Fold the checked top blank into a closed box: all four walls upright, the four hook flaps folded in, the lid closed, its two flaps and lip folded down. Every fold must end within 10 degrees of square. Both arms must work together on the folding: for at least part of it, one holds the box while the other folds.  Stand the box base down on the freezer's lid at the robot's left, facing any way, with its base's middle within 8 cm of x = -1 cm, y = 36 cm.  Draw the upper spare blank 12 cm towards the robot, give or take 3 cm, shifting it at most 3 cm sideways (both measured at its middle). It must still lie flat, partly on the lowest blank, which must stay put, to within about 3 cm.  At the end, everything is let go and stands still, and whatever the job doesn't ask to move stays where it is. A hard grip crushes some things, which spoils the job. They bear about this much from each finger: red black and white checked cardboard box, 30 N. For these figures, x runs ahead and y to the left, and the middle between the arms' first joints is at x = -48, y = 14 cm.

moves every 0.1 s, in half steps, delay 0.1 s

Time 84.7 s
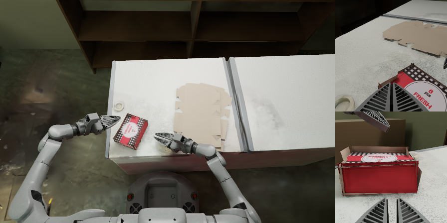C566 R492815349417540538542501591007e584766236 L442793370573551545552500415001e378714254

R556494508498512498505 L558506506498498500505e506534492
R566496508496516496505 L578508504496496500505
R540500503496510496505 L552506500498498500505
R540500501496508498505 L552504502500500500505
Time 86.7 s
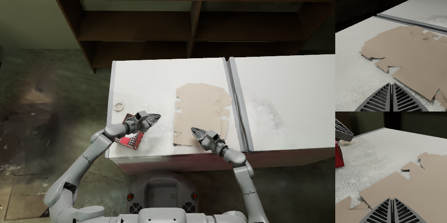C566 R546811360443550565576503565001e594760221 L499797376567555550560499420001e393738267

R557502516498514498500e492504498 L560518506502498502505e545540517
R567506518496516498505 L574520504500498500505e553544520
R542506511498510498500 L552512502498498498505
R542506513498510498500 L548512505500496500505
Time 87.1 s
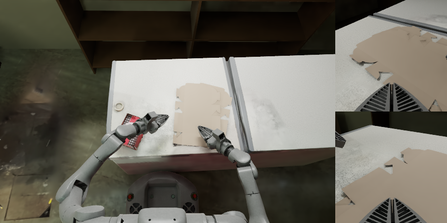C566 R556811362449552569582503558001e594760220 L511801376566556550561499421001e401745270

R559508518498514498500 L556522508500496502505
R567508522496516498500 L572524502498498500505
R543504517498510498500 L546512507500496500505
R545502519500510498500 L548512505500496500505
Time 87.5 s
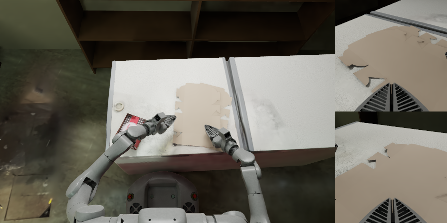C566 R566813365456554571586503551001e594760221 L522805377565557551563499422001e409749274

R559504522498514498500 L560522504500496502505
R567506526498518496500 L572522504500498502505
R543502519500512498500 L548512505500498500505
R545504517498510498500 L546512505500498500505
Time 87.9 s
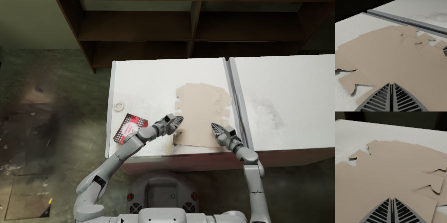C566 R577814369464556574590502543001e594760223 L533809378563557552564499423001e418753277

R561506522498514498500 L558520506500496502505
R563504526498516498500 L568520504500496500505e564518510
R543502519498510498500 L550510505500498500505e548514505
R537500517500508498500 L546510499500498500505
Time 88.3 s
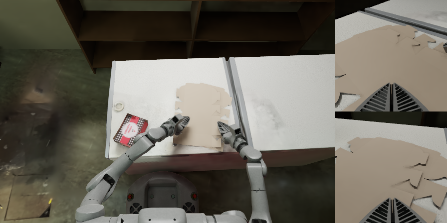C566 R587816372471558576594501535001e594761226 L543812379561558554566500425001e427755280

R539500517500510498500 L542514499500498500505
R534500515500508498500 L538512499500498500505
R526500511500506500500 L528506505502498500505
R524500511500506500500 L526504503502500500505
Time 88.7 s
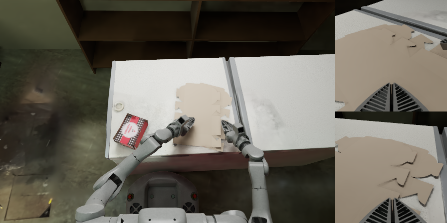C566 R594816374475559577595501530001e594761228 L551815379560558554567499426001e434756280

R520500509 L520504503500500500505
R516498510500504500500 L516502504500498500505
R512498510 L514500502502498500505
R512498508500504498500 L514502500502500502505
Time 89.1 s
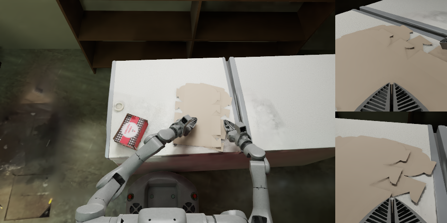C566 R597816375477559577596501528001e594761229 L554816379560558554568499426001e437756281

R512498508 L512504502500500502505
R512498508 L512504502500500500505
R510498508500504500500 L508504502502500500505
R506496506 L506502502502500500505
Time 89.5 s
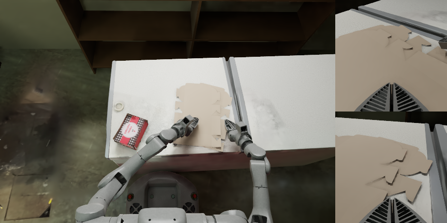C566 R599817376479560577597500526001e594761230 L556817379560559554568499426001e439756282

R502496506 L502500500500500500505
R502496506 L502500500500500502505
R502496504 L502498500500500502505
R502496504 L502498500502500500505
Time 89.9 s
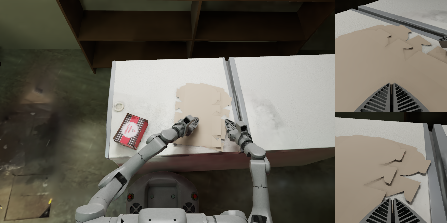C566 R599817376480560577597500525001e594761230 L556817379560559554568499426001e439756282

R502498504 L500500500502500500505
L500500500500500500505
L500502500500500500505
L500500500500500500505
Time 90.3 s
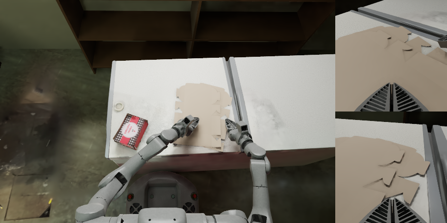C566 R600816376480560577597500525001e594761231 L557816379560558555568500426001e440756282

L500500500500500500505
R498514500 L500512500500500500505
R498524500 L500520500500500500505
R498522502 L498522500500500500505
R498512508 L500518498500500500505
R498508508 L502514498500500500505
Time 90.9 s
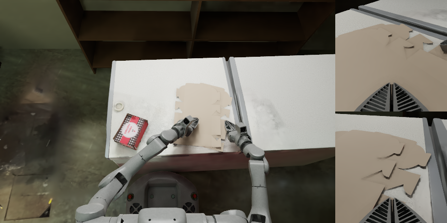C566 R600822375480561576597501524001e593762231 L556819380560558555568500427001e440756282

R498498508 L502510498498500500505
R496498508 L502508498498500500505
R496500508 L502510498500500500505
R496504506 L502512498500500500505
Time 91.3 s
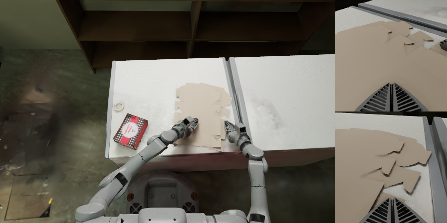C566 R600823376480561577597501524001e592762231 L556821380559559555568500427001e440756282

R498504502 L502508498500500498505
R498506500 L502508498500500498505
R498510500 L502510498500500500505
R498510500 L500508498500500500505
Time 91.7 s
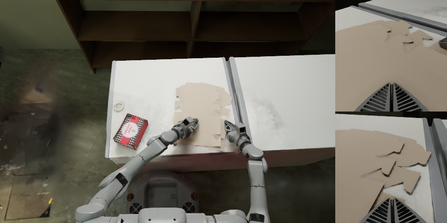C566 R600824377480560578597501524001e592762231 L556823380560558556568500427001e440757281

R498508498 L500506496498502500505
R498508496 L500506496498502500505
R498508496 L500506496498500500505
R498508496 L500506498498500500505
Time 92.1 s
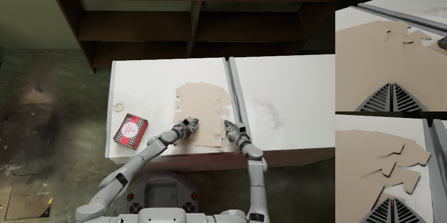C566 R600824377480560578597501524001e592762232 L557823380560558555568500426001e440757281

R496508496 L498506498498500500505
R498506496 L498506498500500502505
R498506496 L498504498500500502505
R496506498 L500504498498500500505
R496506498 L500504498498500500505
R498506496 L498504498500500500505
R498508496 L498504498500500500505
R496506496 L500504498498500500505
R496506496 L498504498498500500505
R498506496 L498504498500500502505
R498506496 L498504498500500502505
R496506498 L498504498498500500505
R496506498 L500504488498500500505
R498506496 L499504480500500500505
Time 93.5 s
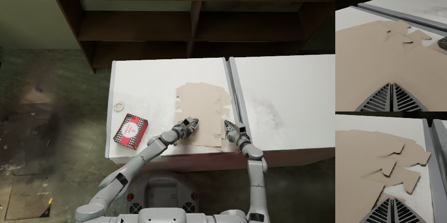C566 R600824377480560578597501524001e592763232 L557823380560558555568500427001e440757281

R498506496 L499504470500500500505
R496506498 L499504464500500500505
R496506496 L499504458498500502505
R498506496 L499506456498502502505
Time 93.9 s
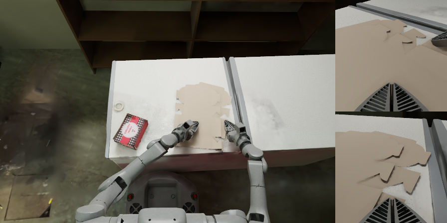C566 R600824377480560578597501524001e592763232 L557823374560558556568500427001e439759278

R498506496 L501504454500502500505
R496506496 L499504454500500500505
R496506498 L499506452500500500505
R498506496 L501506450500500500505
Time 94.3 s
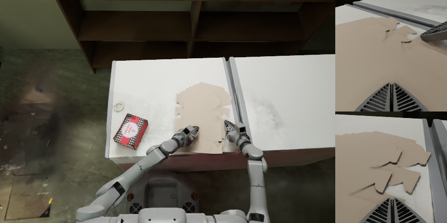C566 R600824377480560578597501524001e592763232 L557823366560558555568500427002e437761272

R498506496 L501506450498500500505
R496506498 L501506450498500500505
R496506496 L499504452500502502505
R498506496 L499504458500502502505
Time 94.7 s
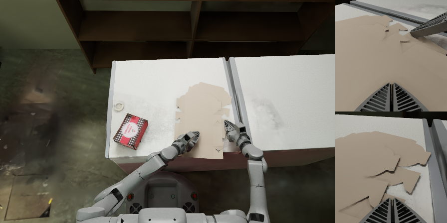C566 R600824377480560578597501524001e592763232 L557823356560558555568500427002e435764266

R498506496 L497506472498500500505
R496506496 L499504476498500500505
R496506498 L499504476500500500505
R498506496 L499504478500500500505
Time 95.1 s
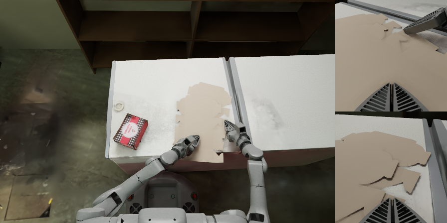C566 R600824377480560578597501524001e592763232 L557823352560558555568500427002e434765263

R498506496 L499504480500500500505
R496506496 L499504482498500502505
R496506496 L500504484498502500505
R498506496 L500504484500502500505
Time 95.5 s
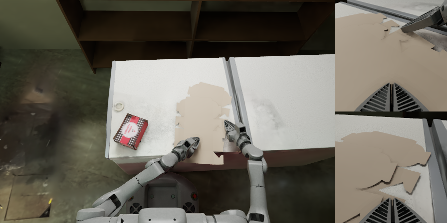C566 R600824377480560578597501524001e592763232 L557823350560558556568500427002e434765261

R498506496 L499504482500500500505e501506482
R496506498 L502504486498500500505e506506484
R496506496 L502506488498500500505
R498506496 L502506492498502500505
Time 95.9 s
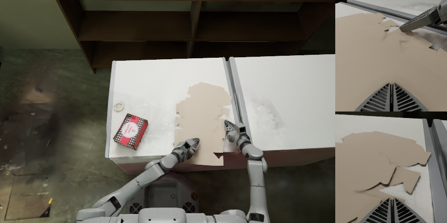C566 R600824377480560578597501524001e592763232 L557823348560558556568500427002e434766259

R498506496 L502504492498502500505
R496506496 L502504494498502500505
R498506496 L500504494498500500505
R498506496 L500504494498500500505
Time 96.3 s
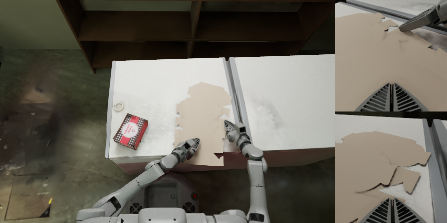C566 R600824377480560578597501524001e592763232 L557823348560558556568500427002e434766259

R496506496 L500504494498500500505
R496506496 L500504494498500500505
R498506496 L500504494500500500505
R498506496 L500504496
R496506496 L502504496
R496506496 L500504496
R498506496 L500504496498502500505
R498506496 L500504496
R496486496500498498524 L500484496500500500524
R496466496500498498524 L500464496500500502524
